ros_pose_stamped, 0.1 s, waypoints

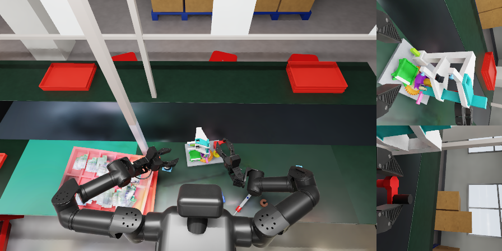R 506 -152 181, 93 31 -18, 31 -95 0, 47. L 422 139 173, 54 -65 -53, -77 -64 -1, 69. Camera -89 12 1319, 53 3 -85, 3 -100 -2
right_pose: {position: {x: 0.5060, y: -0.1519, z: 0.1811}, orientation: {x: -0.757, y: -0.123, z: -0.633, w: 0.101}}
right_gripper: {position: 0.0475}
left_pose: {position: {x: 0.4217, y: 0.1387, z: 0.1733}, orientation: {x: 0.791, y: -0.373, z: 0.440, w: 0.204}}
left_gripper: {position: 0.0692}

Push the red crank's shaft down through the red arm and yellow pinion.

right_pose: {position: {x: 0.5058, y: -0.1504, z: 0.1765}, orientation: {x: -0.757, y: -0.121, z: -0.634, w: 0.102}}
right_gripper: {position: 0.0044}
left_pose: {position: {x: 0.4217, y: 0.1386, z: 0.1733}, orientation: {x: 0.789, y: -0.375, z: 0.442, w: 0.201}}
left_gripper: {position: 0.0700}
